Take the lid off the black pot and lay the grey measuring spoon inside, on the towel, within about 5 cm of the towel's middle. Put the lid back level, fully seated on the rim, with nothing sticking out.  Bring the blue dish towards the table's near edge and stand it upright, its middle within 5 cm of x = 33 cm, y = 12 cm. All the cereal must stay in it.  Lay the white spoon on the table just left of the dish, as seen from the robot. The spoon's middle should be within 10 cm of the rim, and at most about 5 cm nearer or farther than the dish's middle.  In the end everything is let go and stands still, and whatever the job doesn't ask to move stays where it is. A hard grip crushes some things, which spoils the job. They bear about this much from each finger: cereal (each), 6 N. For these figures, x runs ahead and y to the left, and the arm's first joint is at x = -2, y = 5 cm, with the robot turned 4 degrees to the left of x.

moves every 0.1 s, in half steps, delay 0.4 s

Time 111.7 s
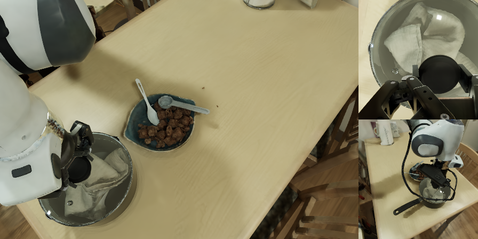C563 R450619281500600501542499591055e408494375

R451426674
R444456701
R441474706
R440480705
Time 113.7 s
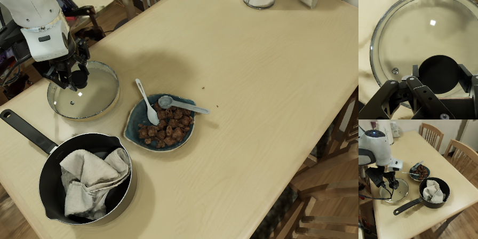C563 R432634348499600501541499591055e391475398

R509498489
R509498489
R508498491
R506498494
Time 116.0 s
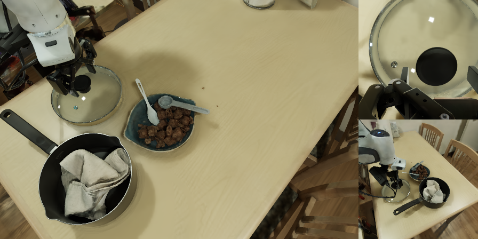C563 R438632345500600502541499591080e393476397

R665530450497498509494
R669538449494498508489
R672540448496500508494
R675542449496500508488
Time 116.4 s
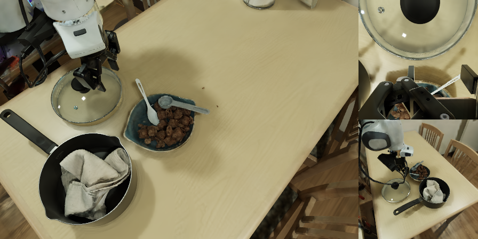C563 R459623342504600502539496592065e396477398

R677544449498500507492
R675550449497500505487
R671556451497500505493
R636568458
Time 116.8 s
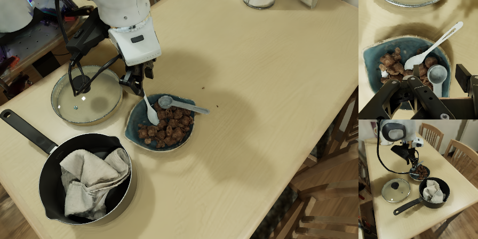C563 R480622336503600502537498593053e408484396

R602574465
R562568476
R535554484
R518540492
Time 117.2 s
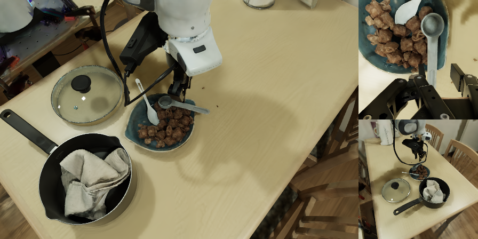C563 R507623330501600501535498594040e422498392

R511530496
R509526501
R505524503
R503520501
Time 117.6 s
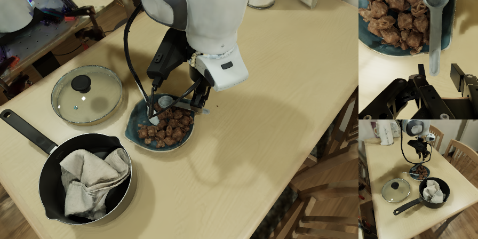C563 R516629327500600501534499594040e429509389

R500512500
hold
hold
R499494498
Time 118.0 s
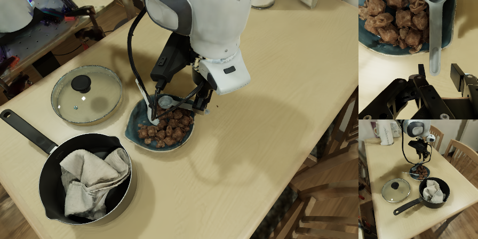C563 R517631327500600501536499593040e430511388

R497496499
R497496499
R497498499
R497498499
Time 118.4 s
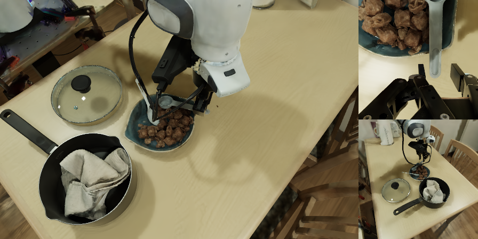C563 R517633327499600501536499593040e431513388

R498498501
R498498501
R498498501
R499510503
R501522504500498500500
R501534504
R501544502
R502542499
R503536497
R505524496
R505516496
R507510496
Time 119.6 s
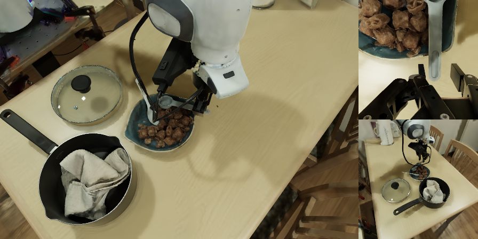C563 R517635327499600501536499593040e431514388

R507508496
R508510498
R508510498
R506508498499498498460
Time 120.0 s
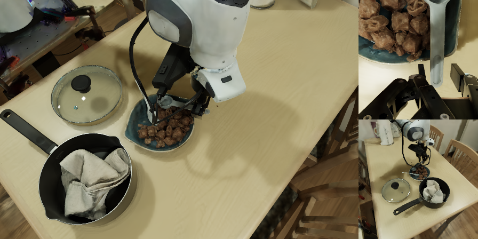C563 R517638327499600501536500593040e432515388

R505506496499498498460
R503504497499498498464
R504502499500498500474
R500482500500498500482
R497464503500498500482
R495434504500500500482
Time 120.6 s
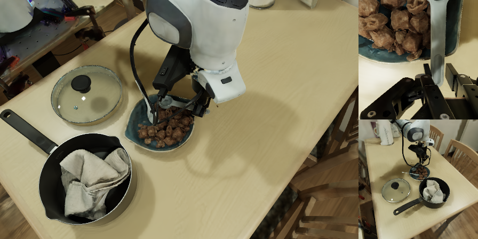C563 R517639327499600500536500593022e432516387

R491408505
R470376493
R445354480
R409374460502480499490
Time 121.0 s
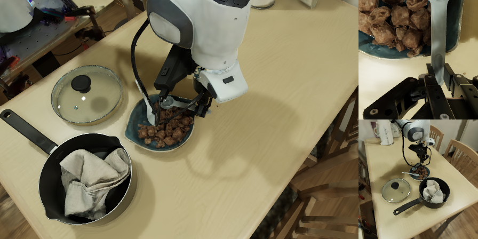C563 R519638327501600500535500594018e431515387

R380404449501458491490
R349442436504446486490
R337466431505440482490
R335478434506440479490
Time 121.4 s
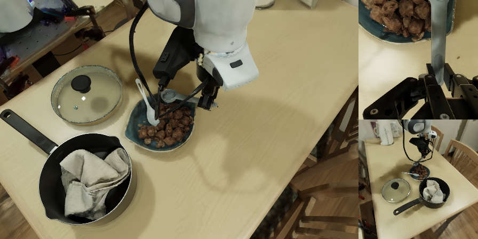C563 R519623323504600499534499594018e427509387

R343480438505442477490
R350478441505442475490
R356476444502442474490
R362482446502440474490
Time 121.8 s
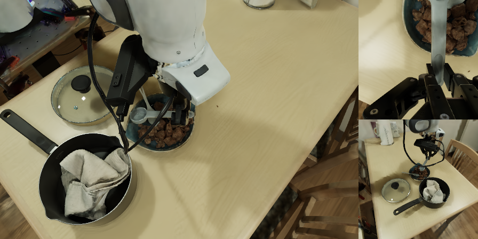C563 R501614308510599501508498600018e416498382

R369490448502440474490
R391520464505456482490
R413544480505474488490
R444564497504486494490
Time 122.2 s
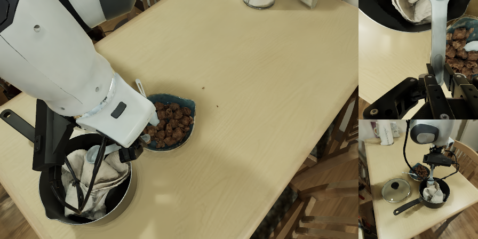C563 R479613293520598507477497597018e404493373

R467578509505492496490
R485568511
R490554508
R491540505
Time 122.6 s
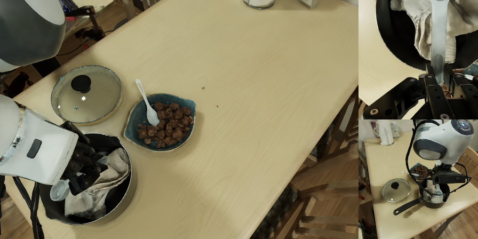C563 R460616283527596512458501591018e396493366

R492530501
R494518502
R499508503
R501502504
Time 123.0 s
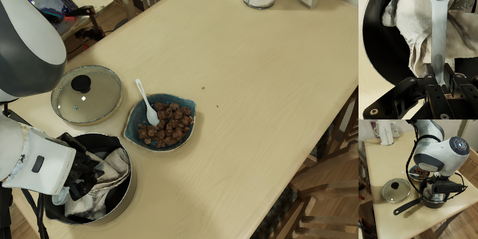C563 R457625283526595514455499589018e396496362

R503498503
R503500503
R501500504
R501500504
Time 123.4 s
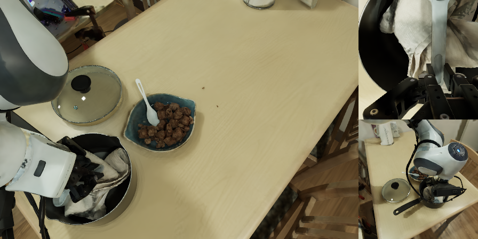C563 R455629283526595514455499589018e396498361

R499500504
R499500504
R497502505
R497502505
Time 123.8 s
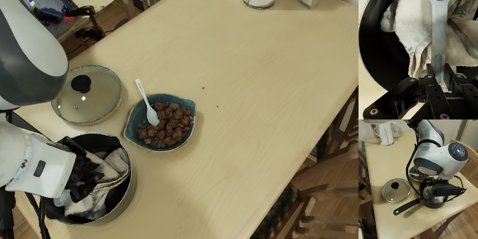C563 R456629283527595514455499589018e396498361

R497502505
R497500505
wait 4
R501498502501500502517
R501496502501500502517
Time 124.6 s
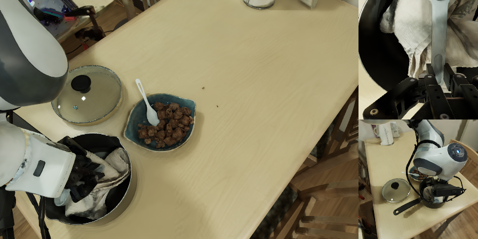C563 R456629283528595514455499589018e396498361

R499468504501500502517
R496440508501500502507
R486412536499508504500
R473392566501516508500
R458414609502534518514
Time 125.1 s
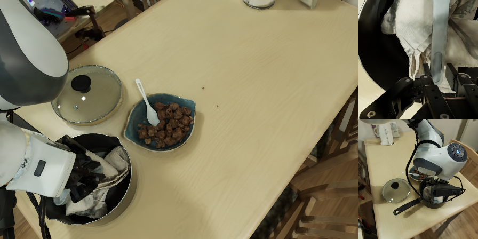C563 R456629283528595514455500589031e396497361

R442442637502548525514
R431480657499556530519
R426504665497558530509
R424516666497560530518
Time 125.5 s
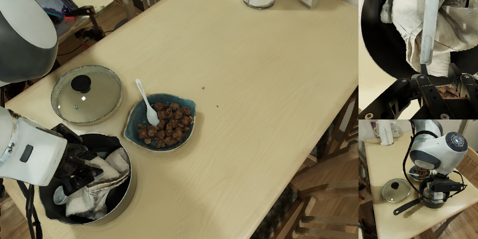C563 R456619287529595512460500592036e394491367

R424518661497562528509
R429516649495564529518
R436514639494566527509
R444516624495556523512
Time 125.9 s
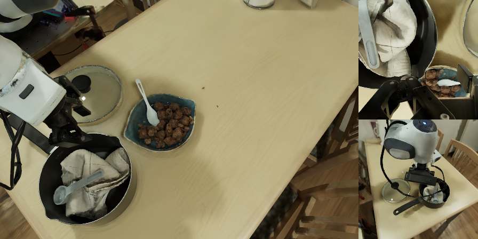C563 R450617308519598507486495599057e390480382

R451518613495546516505
R461522580495530510500
R471524554495518504500
R484514522496510501500
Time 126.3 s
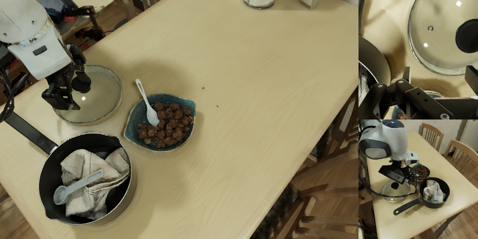C563 R440623332505600503517496598076e386475393

R492504502496506501500
R501496491
R505492488
R505492488
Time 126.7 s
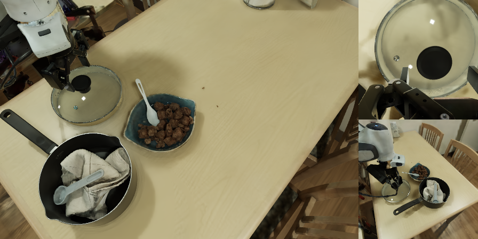C563 R434628347500600502531498595081e384473397

R505492488
R505492490
R506494492
R504496494
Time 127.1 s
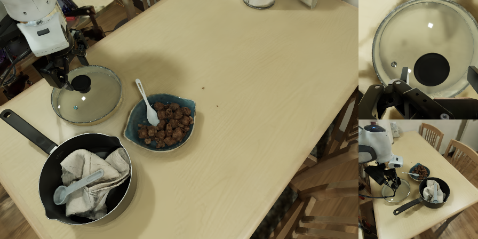C563 R433629348500600502533498595081e384473397

R503498497
hold
hold
hold
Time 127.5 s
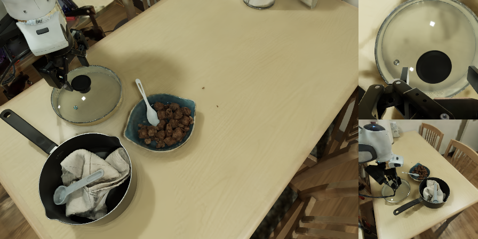C563 R434628347500600501534499594081e383473397

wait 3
R498516501501500502494
R498530501501500502494
R498542501500500500495
R499550498
R505546496
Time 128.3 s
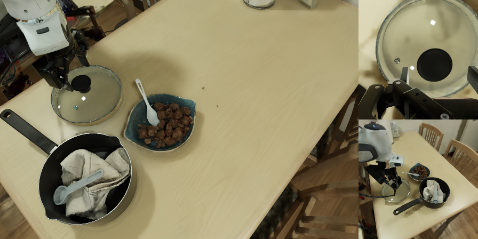C563 R434627346500600500534500594080e384473397

R507540496
R509530495
R508520493
R506514494
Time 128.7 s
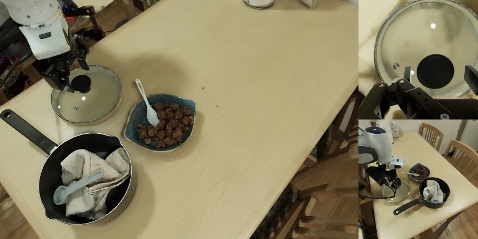C563 R433630347499600501534500594074e386474396

R506510494
R506510494
R504510494
R503510495499498498460
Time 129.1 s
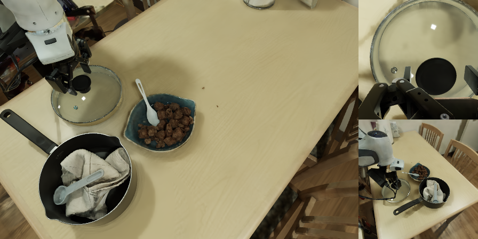C563 R433634347498600501534500594074e390475394

R501508496500500500460
R501504496500500500460
R501500497500500500460
R500476500500500500460
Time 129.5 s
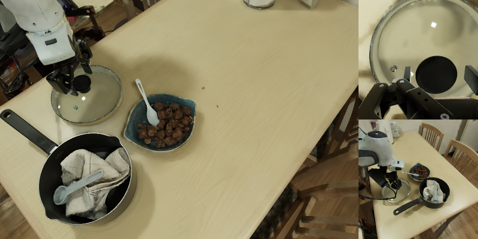C563 R434635347499600500534500594072e390476394

R500452500500500500460
R500406500500500500460
R500360500
R502322493
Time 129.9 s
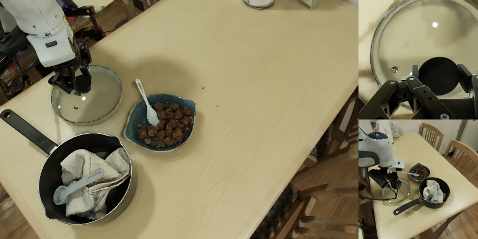C563 R434635346499600500534500594056e390476393

R501302489
R507330451
R511370410
R515422371
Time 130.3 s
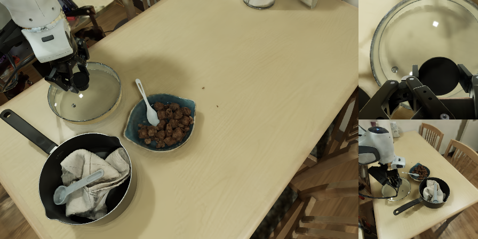C563 R434628345499600501533500595056e385474396

R519462346
R526488334500500506490
R535500329502500508490
R540504327502500508490
